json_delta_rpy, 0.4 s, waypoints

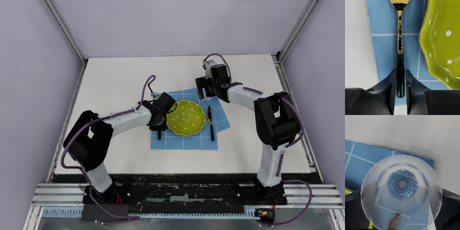R 488 -128 58, 70 26 -67, 34 -94 0, 81. L 291 106 29, 39 1 -92, 1 -100 -1, 13. Camera -113 14 860, 50 3 -87, 1 -100 -3

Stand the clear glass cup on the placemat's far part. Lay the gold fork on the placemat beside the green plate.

{"right": {"position": {"x": 1.2, "y": -0.3, "z": -6.2}, "rotation": {"roll": 0.0, "pitch": -0.2, "yaw": 0.0}, "grip": 1.00}, "left": {"position": {"x": -0.1, "y": -0.9, "z": -7.6}, "rotation": {"roll": -0.3, "pitch": -0.3, "yaw": -0.5}, "grip": 0.29}}
